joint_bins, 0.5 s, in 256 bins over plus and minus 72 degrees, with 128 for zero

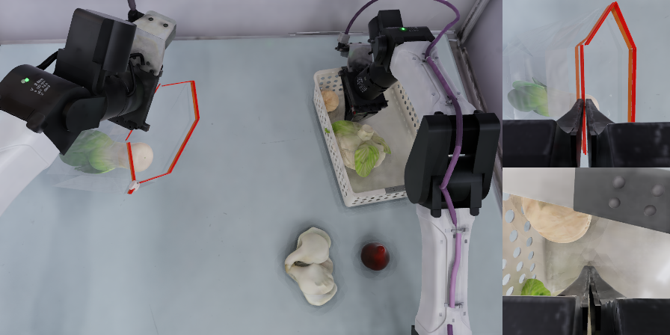R joints 1 146 129 -63 -18 -11, 498 -253 22, 17 30 -94, 26 -93 -25, 0. L joints -28 96 97 -48 -9 4, 391 129 247, 66 -18 -72, -41 -90 -15, 2. Camera -8 -25 809, 45 -2 -89, -4 -100 0

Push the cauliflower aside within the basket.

130 114 105 130 134 128 0 128 128 128 128 128 128 0
